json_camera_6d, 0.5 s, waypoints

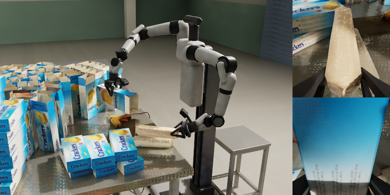R -195 -25 1916, 0 94 34, -65 26 -72, 56. L 146 185 1674, -91 28 30, 20 -33 92, 48. Camera 871, 0 -94 -34
{"right": {"position": [-0.195, -0.025, 1.916], "rotation": [0.762, 0.220, -0.609, -0.648, 0.262, -0.715], "gripper": 0.056}, "left": {"position": [0.146, 0.185, 1.674], "rotation": [-0.356, -0.903, -0.242, 0.201, -0.327, 0.923], "gripper": 0.048}}

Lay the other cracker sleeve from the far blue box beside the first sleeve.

{"right": {"position": [-0.196, -0.025, 1.916], "rotation": [0.761, 0.220, -0.610, -0.648, 0.261, -0.715], "gripper": 0.050}, "left": {"position": [0.152, 0.246, 1.692], "rotation": [-0.360, -0.881, -0.309, 0.035, -0.343, 0.938], "gripper": 0.042}}
